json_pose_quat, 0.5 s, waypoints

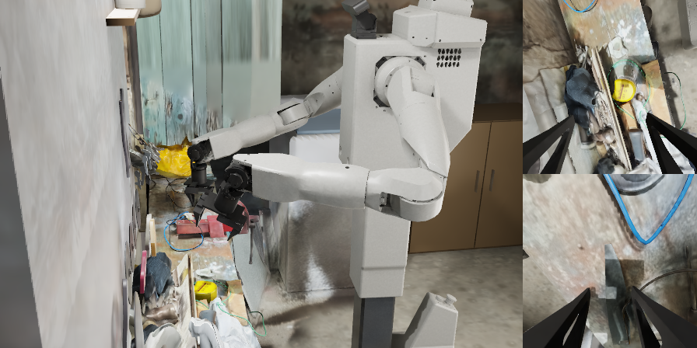R 627 -251 24, -1 1 -100, 96 -29 -1, 52. L 573 384 213, 32 -32 -89, -89 22 -40, 89. Base. Camera 562 1850 906, -7 -94 -34, -100 8 0
{"right": {"position": [0.627, -0.251, 0.024], "rotation": [0.006, -0.804, -0.595, 0.000], "gripper": 0.052}, "left": {"position": [0.573, 0.384, 0.213], "rotation": [0.036, -0.579, 0.781, -0.229], "gripper": 0.089}, "base": [0.000, 0.000, 0.000]}

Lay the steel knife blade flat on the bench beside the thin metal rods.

{"right": {"position": [0.627, -0.251, 0.014], "rotation": [0.007, -0.803, -0.595, 0.001]}}
